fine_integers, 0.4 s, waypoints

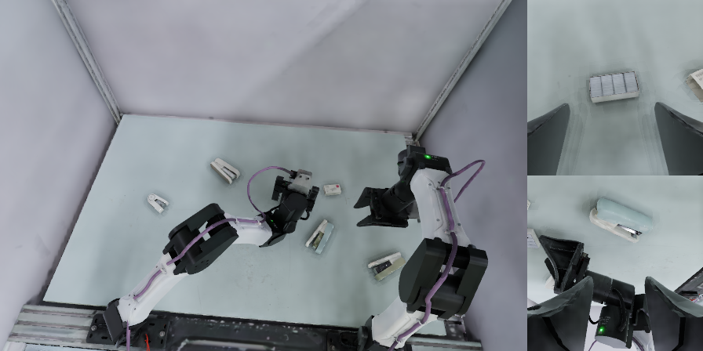R 313 -283 160, 0 21 -98, -100 -5 -1, 49. L 458 -117 41, 95 -20 -22, -21 -98 -4, 80. Camera -84 -28 938, 54 2 -84, 7 -100 2
31310,-28317,16002,-21641,20519,2129,4929,45770,-11695,4053,23569,-2879,18906,7954

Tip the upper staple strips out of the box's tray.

31311,-28317,16002,-21638,20522,2129,5002,46233,-12170,3153,23260,-1423,19642,8032
